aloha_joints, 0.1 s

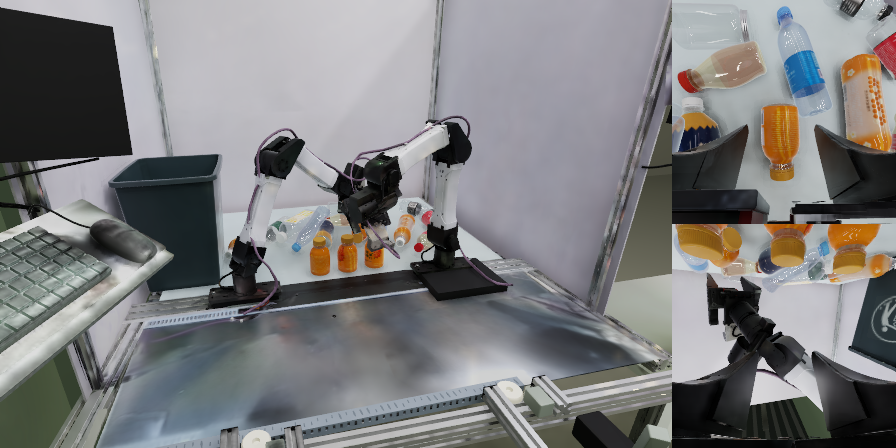R joints 111 89 70 -81 53 -80, 59 -29 225, 79 19 -59, -26 96 -4, 65. L joints -59 115 75 6 -24 -20, 325 -122 110, 74 -45 -50, -47 -88 9, 81. Camera -994 251 608, 91 -19 -37, -22 -98 -2
[-1.035, 2.004, 1.312, 0.112, -0.419, -0.351, 0.94, 1.943, 1.561, 1.216, -1.405, 0.918, -1.391, 0.75]

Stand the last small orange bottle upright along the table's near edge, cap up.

[-1.039, 2.027, 1.291, 0.154, -0.425, -0.356, 0.94, 1.943, 1.561, 1.216, -1.406, 0.918, -1.390, 0.76]
